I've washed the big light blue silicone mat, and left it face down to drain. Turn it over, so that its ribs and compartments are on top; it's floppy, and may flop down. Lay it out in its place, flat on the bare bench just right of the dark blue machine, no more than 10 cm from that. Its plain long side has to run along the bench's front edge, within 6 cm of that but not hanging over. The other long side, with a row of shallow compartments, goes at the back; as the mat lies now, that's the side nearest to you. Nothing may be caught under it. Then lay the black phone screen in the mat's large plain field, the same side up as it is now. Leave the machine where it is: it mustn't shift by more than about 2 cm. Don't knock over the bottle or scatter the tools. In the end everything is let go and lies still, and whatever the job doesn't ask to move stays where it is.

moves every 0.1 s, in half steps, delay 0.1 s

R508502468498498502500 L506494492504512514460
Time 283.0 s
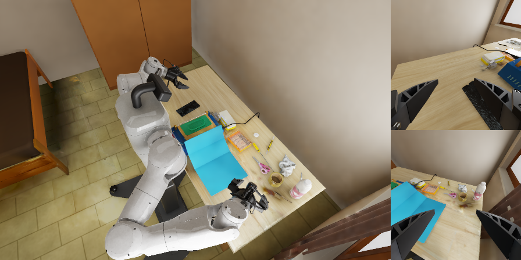C554 R558712329552560561577498436089e448680277 L488743523582556508511498401090e404732453

R516504438496498504500 L510486484510522526460
R528504402494500504500 L514476480516532536460
R532504384494498506500 L518476474518538544473e444408626
R536506374492498508500 L518472476520540546486e452382640
R536504376492498506500 L512480476520542548500
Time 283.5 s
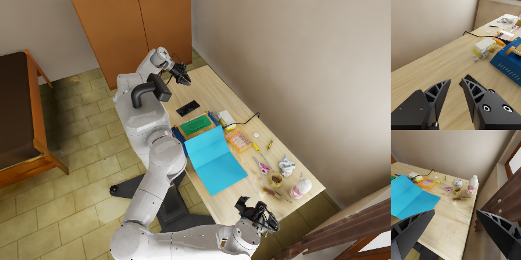C554 R563714305546565560580499439089e456675274 L492738516561579495482508402031e398716474

R536504378492498506500 L514478476518542546500
R534506378492498506500 L518470478518540544500e532348612
R530504400494500506500 L520466474518542540500e546344596
R524502418496500504500 L516466476520546538500
R514500458e534474498 L524460462516552532500
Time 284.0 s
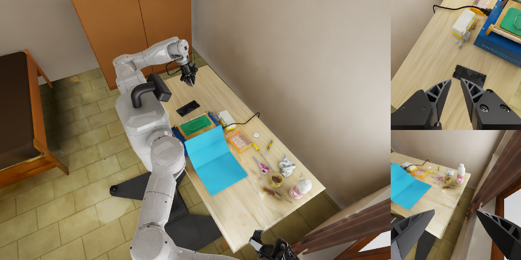C554 R571715278542570558581500442089e469669271 L496734507525596490444505417031e404686498

R506500486e510472500 L530452448514562532500e596362544
L532448426512578528500e600360534
L532442408510592524500e608356526
L532440390504602516500e602370518
L532440380498608506500e596386510
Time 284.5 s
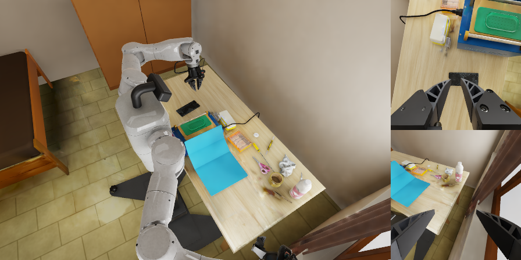C554 R571715276541571557581500442089e472666271 L503732493511598483420499440031e417674504

Re502480500 L532446378492606498500e586408504
Re502476502 L532456386488592490500e574440498
R498504498 L528476406488568488500
L520494410486560490500
L514502410486562488500
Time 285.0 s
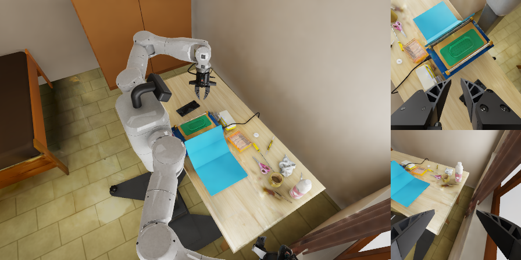C554 R571715276542571557581499442089e473663271 L510724462497595469402503519031e436660505

L512504412486562488500
Re502478502 L508506412486562488500e554490488
Re502478502 L508508414486562486500e556486486
L504508420490560488500
L504508418490560488500
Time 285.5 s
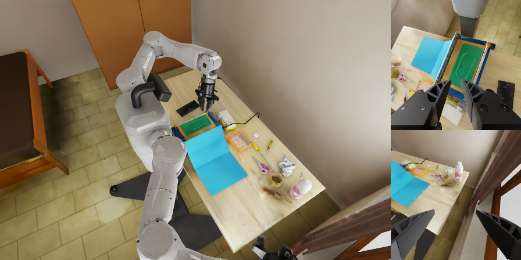C554 R571715276542571557581500442089e473661271 L512725441488592462430520568031e449660502

L504506430490550488500
L504506446492538492500
L502504472496520496500e522482488
Re502486502 L500502490e508480494
Re502486502
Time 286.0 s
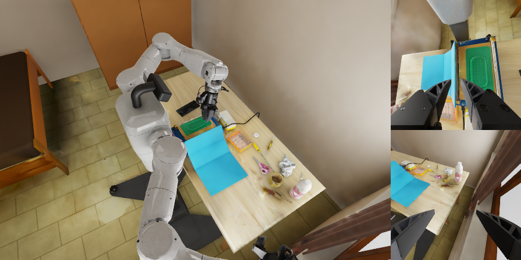C554 R572715276542570558581499442089e473661271 L512726430483590461453528584031e458659499

hold
hold
hold
L498524486500500500491
L496548472500500500491
L490562466500500502495
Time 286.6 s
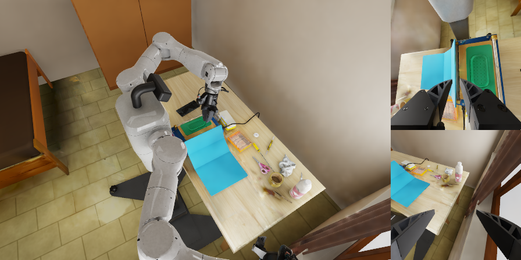C554 R571715276542571557581500442089e473659271 L513731427484591461453528584023e459660498

L490562466
L488552472
L490544478
L492532486e510506494
L492524490e508502496
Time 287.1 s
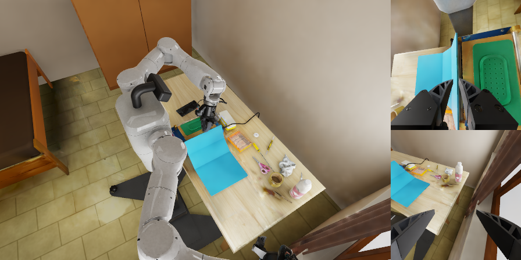C554 R571715276542571557581500442089e473659271 L511743421483590460453528584022e463665497

L496520492
L498520490
L496514494500500502478
L498506498500500502478
L500502500500500500492
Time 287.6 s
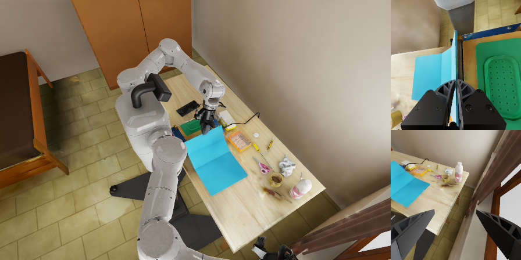C554 R571715276542571557581500442089e473659271 L510746419483590461453528584006e464666496

hold
hold
hold
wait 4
L504474494
L508446486
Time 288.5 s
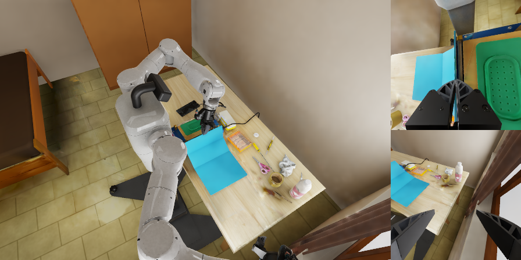C554 R571715276542571557581500442089e473659271 L510746419483590461453527584004e465665496

L522424470498500496498
L530418458496500496498
L536414448494500494498
L538412442494500494498
L540410442494500494498
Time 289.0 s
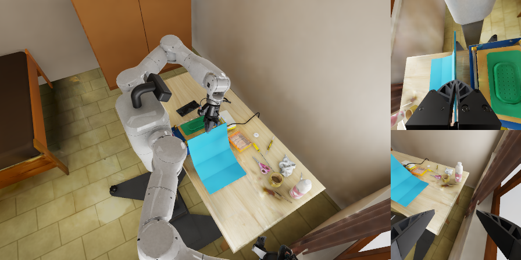C554 R571715276542571557581500442089e473659271 L516725408484589457453531583003e470657491

L540410442492500492498
L534416448492500492498
L530420454494500494498
L528422458496500496498
L526422460494500496498
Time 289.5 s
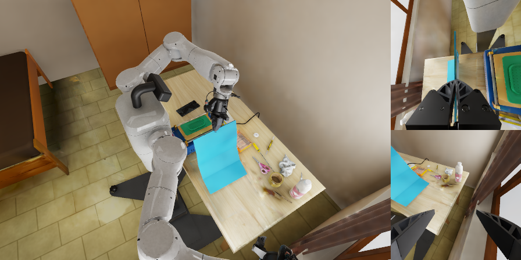C554 R571715276542571557581500442089e473659271 L523705396487587453454537581003e476649484

L524422460494500494498
L524422460494500494498e510454466
L520434466496500496498e506454468
L518446474498500496498
L508470484
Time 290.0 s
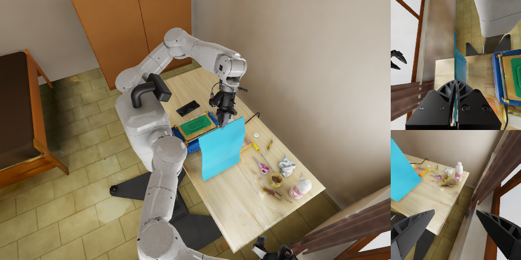C554 R571715276542571557581500442089e473659271 L528690389489586450455541579003e479642478

L504486490
L502494496
L500494496
L500494496
L502494496
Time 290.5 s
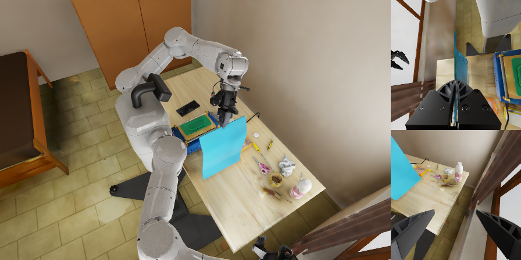C554 R571715276542571557581500442089e473659271 L528688388489586450455541579003e480640476

L502494496
L500496498
hold
hold
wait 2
L498498492500484502498
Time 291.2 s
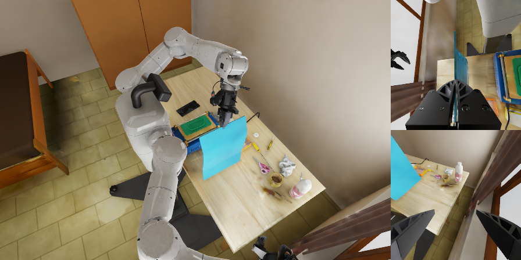C554 R571715276542571557581500442089e473659271 L529687387489585449455542579003e479640476

L498498486502466502498
L494500486506456504498
L492500484506450504498
L494500482506448504498
L494500482506450506498
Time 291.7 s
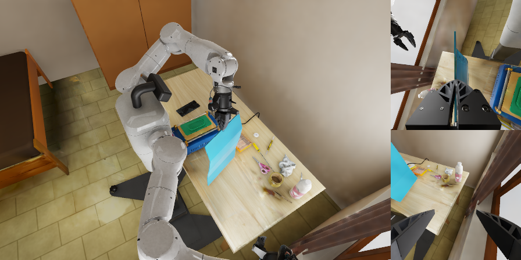C554 R571715276542571557581500442089e473659271 L528686382508587451425538554003e476635477

L496498480506450508498
L498498478506450510498
L502498476504452512498e520496474
L506500476504452514498e526500468
L510500474500452518498
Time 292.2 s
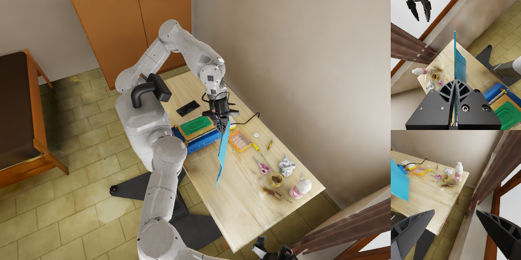C554 R571715276542571557581500442089e473659271 L529686377520590461404527512003e476629471

L514500476500454520498
L516502478496456524498
L520504482496456528498e480430436
L530502494496458530498e484440438
L534502498494460530498
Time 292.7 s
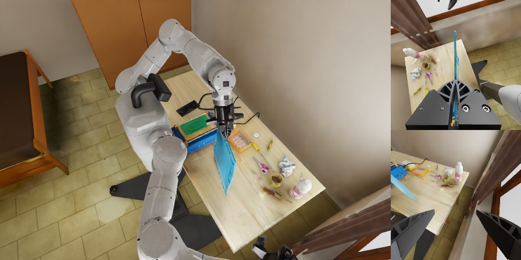C554 R571715276542571557581500442089e473659271 L533686371511592464404501471003e478623459

L534506498488462534498
L530508498486464536498
L530510498484464536498e504488454
L528510496482464534498
L526512492482462532498
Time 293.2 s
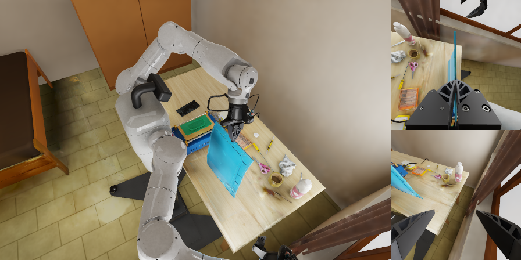C554 R571715276542571557581500442089e473659271 L539686369497588452422468447003e479619449

L522514490480462530498e504498474
L518516486480460526498
L518516482478456522498
L514518470480454516498
L516516468482456510498
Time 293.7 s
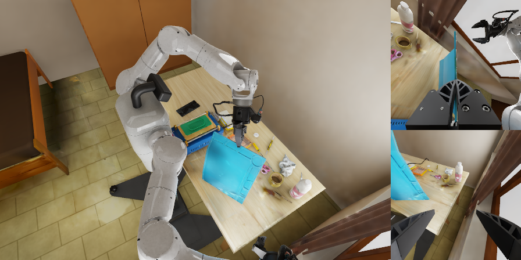C554 R571715276542571557581500442089e473659271 L545689362502572431461437433003e480622448

L504510480494474508498
L510494460484462510498e592764660
L522490442480444510498e580760600
L534488434478428512498e564716542
L536490430476422514498e550660492
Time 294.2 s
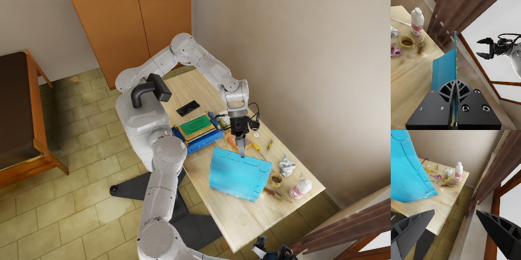C554 R571715276542571557581500442089e473659271 L550693354520571432477436426003e489641460

L520500420480434512498e540596446
L512508410490448506498
L512506410494454500498
L516504416498454498498e524524380
L512506432502464500498e514530390
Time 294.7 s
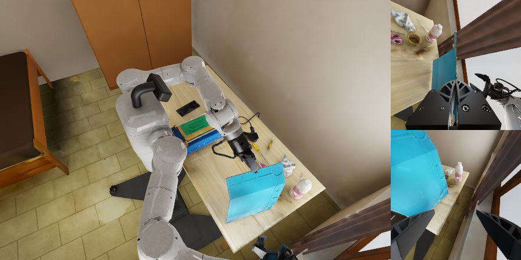C554 R571715276542571557581500442089e473659271 L560693336558565452526429435003e498660445

L500504434496474502498
L502502464498486500498
L498502486
hold
hold
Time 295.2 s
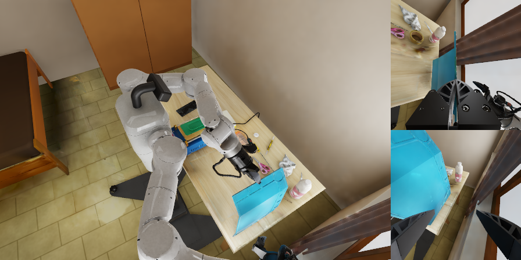C554 R571715276542571557581500442089e473659271 L560693328562566458535428440003e500662432

hold
L492510518498500496498
L482520536
L470526560
L464522574e492538580
L460522580e488538582
